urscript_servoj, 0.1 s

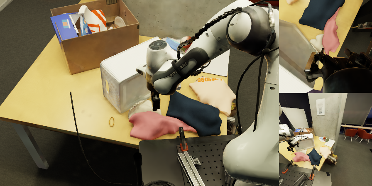R joints -9 39 33 -120 -42 149 -37, 509 249 205, 2 0 -100, -100 -3 -2, 88. Camera -291 347 1153, 67 -3 -74, -4 -100 0
servoj([-0.1607, 0.6731, 0.5686, -2.1014, -0.7393, 2.6005, -0.6425])
rq_move(1)

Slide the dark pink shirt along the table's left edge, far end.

servoj([-0.1792, 0.6988, 0.5374, -2.1188, -0.7564, 2.6302, -0.6772])
